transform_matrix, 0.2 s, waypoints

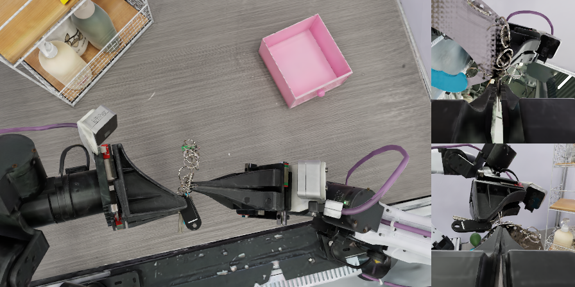R 167 20 322, 27 83 49, 96 -29 -3, 2. L 156 60 328, 3 -95 -30, 23 -28 93, 4. Camera 141 5 764, 18 -4 -98, -22 -98 0
right matrix: -0.117 0.956 0.270 0.167 -0.481 -0.292 0.827 0.020 0.869 -0.033 0.493 0.322; gripper: 0.002
left matrix: 0.973 0.231 0.026 0.156 0.093 -0.282 -0.955 0.060 -0.213 0.931 -0.296 0.328; gripper: 0.004

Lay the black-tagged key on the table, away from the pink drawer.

right matrix: -0.125 0.954 0.272 0.168 -0.486 -0.298 0.821 0.019 0.865 -0.030 0.501 0.324; gripper: 0.000
left matrix: 0.974 0.227 0.019 0.156 0.085 -0.285 -0.955 0.058 -0.211 0.931 -0.297 0.327; gripper: 0.000
